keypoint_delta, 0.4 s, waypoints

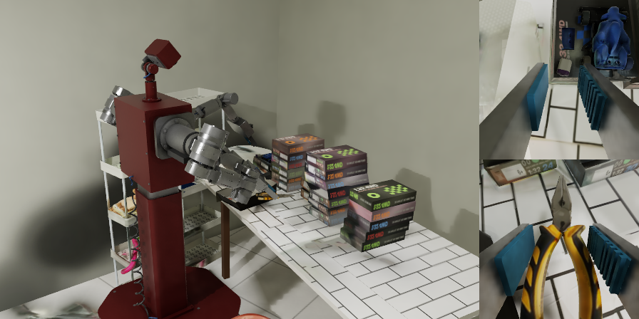R 143 791 1747, 69 71 13, 14 4 -99, 45. L 63 706 2185, 50 81 30, 50 1 -86, 26. Camera 879, 0 34 94, 100 0 0

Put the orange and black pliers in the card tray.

R422488559435490569492485620 L500500500498500504502500496
